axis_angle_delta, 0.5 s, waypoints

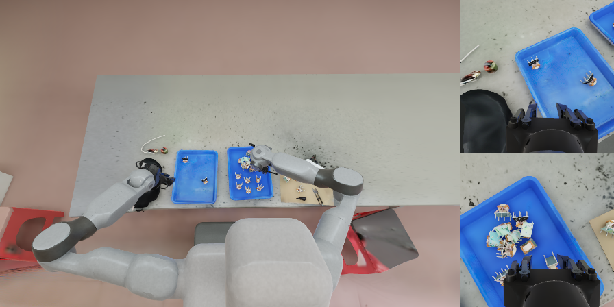R 496 -137 88, 13 -6 -99, -47 -88 0, 49. L 444 335 137, 38 -20 -90, -48 -88 0, 39. Camera 58 30 1336, 40 -1 -92, -1 -100 0

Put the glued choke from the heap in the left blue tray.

right position: 9.9 0.4 0.7; rotation: 0.56 0.61 0.57 4.5; gripper: 5.0
left position: 0.0 0.0 0.0; rotation: -0.52 0.56 -0.64 0.1; gripper: 4.0
